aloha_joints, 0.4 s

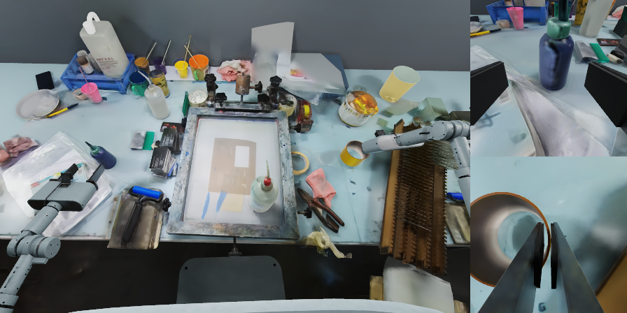R joints 137 -51 -102 -71 43 77 -9, 610 -550 72, 37 3 -93, 10 -100 1, 6. L joints -78 -78 90 -109 -8 14 -2, 543 509 91, 91 -6 -42, -6 -100 0, 88. Base. Head -2 61. Camera 171 -4 827, 49 -3 -87, -3 -100 1
[-1.368, -1.367, 1.578, -1.899, -0.140, 0.252, -0.043, 1.00, 2.393, -0.890, -1.778, -1.245, 0.750, 1.337, -0.154, 0.07, 0.000, 0.000, 0.000, -0.033, 1.064]

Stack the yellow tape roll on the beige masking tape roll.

[-1.368, -1.367, 1.578, -1.899, -0.140, 0.252, -0.043, 1.00, 2.419, -0.933, -1.788, -1.444, 0.691, 1.506, 0.008, 0.00, 0.000, 0.000, 0.000, -0.033, 1.063]
